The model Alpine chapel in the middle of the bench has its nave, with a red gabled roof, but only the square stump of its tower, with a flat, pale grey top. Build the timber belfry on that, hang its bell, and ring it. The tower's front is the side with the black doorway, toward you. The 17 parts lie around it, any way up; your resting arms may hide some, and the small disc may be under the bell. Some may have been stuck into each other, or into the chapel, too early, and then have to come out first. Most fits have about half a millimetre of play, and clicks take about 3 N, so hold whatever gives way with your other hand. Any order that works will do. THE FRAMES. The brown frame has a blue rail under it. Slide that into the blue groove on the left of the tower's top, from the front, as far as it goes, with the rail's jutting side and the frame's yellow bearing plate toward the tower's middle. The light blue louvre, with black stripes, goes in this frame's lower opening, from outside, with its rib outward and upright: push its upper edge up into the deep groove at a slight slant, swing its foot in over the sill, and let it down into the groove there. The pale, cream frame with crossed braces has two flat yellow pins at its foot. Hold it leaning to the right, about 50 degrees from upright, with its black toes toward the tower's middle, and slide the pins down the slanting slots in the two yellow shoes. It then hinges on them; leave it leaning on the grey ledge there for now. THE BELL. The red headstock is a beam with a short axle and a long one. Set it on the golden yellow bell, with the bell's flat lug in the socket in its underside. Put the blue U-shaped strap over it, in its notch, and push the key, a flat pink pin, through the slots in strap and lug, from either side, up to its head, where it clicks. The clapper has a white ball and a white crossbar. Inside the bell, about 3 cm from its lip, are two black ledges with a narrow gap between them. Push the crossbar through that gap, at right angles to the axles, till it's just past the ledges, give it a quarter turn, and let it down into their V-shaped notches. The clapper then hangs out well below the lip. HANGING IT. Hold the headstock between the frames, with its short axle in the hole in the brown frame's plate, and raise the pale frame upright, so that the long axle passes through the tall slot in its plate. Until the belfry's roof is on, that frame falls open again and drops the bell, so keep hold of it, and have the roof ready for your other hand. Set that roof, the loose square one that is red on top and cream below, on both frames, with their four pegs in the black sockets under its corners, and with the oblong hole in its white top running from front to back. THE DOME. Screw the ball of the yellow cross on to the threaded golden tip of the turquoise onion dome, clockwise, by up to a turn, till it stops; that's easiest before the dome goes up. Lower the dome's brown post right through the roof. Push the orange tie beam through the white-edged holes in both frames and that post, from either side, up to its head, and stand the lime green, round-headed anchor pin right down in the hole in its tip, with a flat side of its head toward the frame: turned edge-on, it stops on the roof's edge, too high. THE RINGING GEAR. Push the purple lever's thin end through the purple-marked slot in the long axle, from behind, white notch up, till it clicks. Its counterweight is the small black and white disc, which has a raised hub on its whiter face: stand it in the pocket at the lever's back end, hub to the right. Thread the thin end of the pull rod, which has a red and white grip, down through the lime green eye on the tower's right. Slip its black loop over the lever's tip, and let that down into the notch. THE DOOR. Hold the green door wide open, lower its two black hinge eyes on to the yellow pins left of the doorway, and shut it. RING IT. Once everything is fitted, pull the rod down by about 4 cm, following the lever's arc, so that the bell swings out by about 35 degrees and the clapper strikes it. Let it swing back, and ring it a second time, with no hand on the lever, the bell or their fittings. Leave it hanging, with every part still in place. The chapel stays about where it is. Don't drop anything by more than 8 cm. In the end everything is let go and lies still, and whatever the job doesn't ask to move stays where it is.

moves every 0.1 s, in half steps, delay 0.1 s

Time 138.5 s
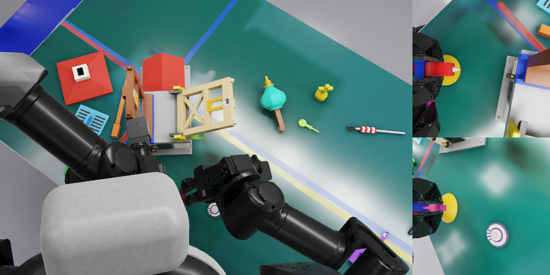C572 R480761291450586491521502402010e574704242 L464757294498600500598502520022e408634313

R489500496e500496510
R489500496e500496512
R489500498
R489500496
R487500495
